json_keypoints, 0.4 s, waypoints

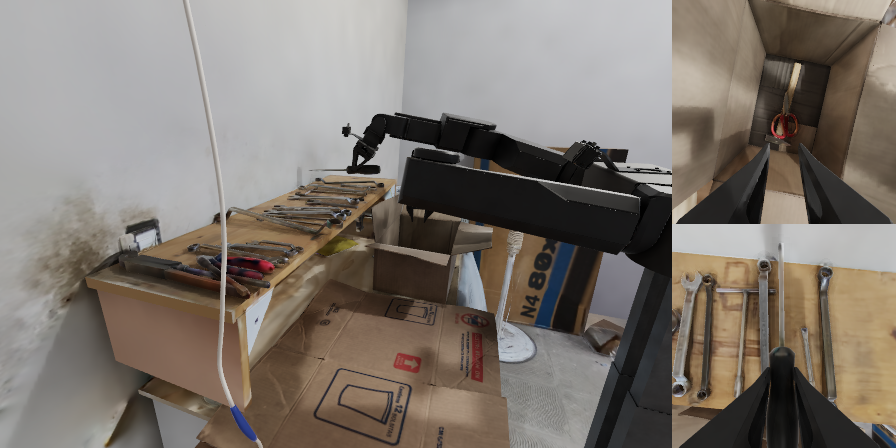R 668 -308 359, 49 5 -87, 11 -99 0, 27. L 426 -215 226, 8 -39 -92, -98 -18 -1, 33. Camera 288 771 529, 37 -87 -32, -92 -39 0
{"right": {"points": [609.0, -314.0, 463.1, 665.8, -284.6, 358.9, 670.9, -331.0, 359.1]}, "left": {"points": [416.5, -168.4, 336.4, 400.3, -219.5, 225.9, 452.0, -209.8, 226.3]}}

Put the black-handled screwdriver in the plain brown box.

{"right": {"points": [596.3, -315.3, 463.1, 654.1, -296.0, 359.2, 657.9, -315.6, 359.6]}, "left": {"points": [411.5, -151.2, 347.7, 397.2, -203.2, 237.2, 449.5, -190.7, 237.5]}}
